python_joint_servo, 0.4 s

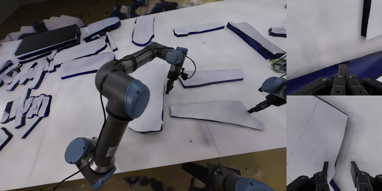R joints -104 -109 -110 -64 100 -54, 441 -582 38, -19 23 -95, 60 -74 -30, 37. L joints -115 -139 -59 -108 84 61, 488 -25 51, -58 15 -80, -81 -13 57, 0. Camera 77 4 747, 45 19 -87, 21 -97 -10
right.servo_j([-1.810, -1.911, -1.925, -1.124, 1.754, -0.950])
right.gripper.move(0.037)
left.servo_j([-2.012, -2.430, -1.030, -1.884, 1.461, 1.068])
left.gripper.move(0.000)

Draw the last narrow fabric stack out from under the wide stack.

right.servo_j([-1.809, -1.866, -1.893, -1.199, 1.754, -0.950])
left.servo_j([-2.018, -2.412, -0.985, -1.946, 1.459, 1.064])
